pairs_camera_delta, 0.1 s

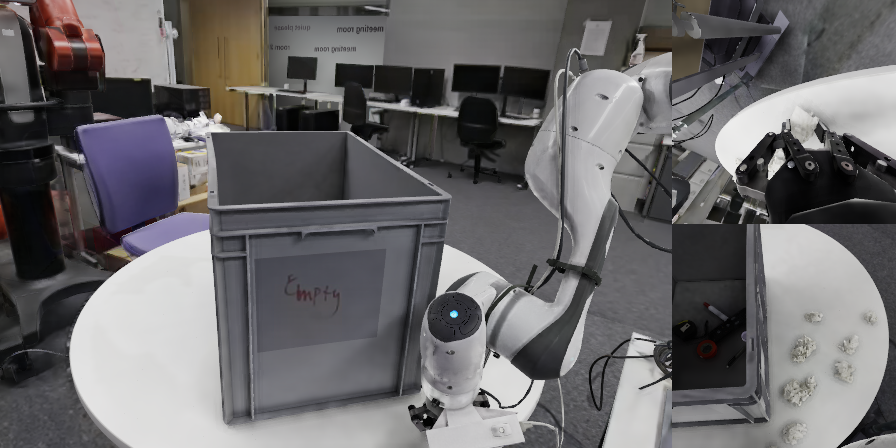R 200 368 800, 15 74 66, -98 19 0, 45. Camera 649, 5 -93 -37

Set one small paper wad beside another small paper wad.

position x=-5 y=-5 z=+2 rotation rx=+1.1 ry=-0.4 rz=+0.3 grip=-39
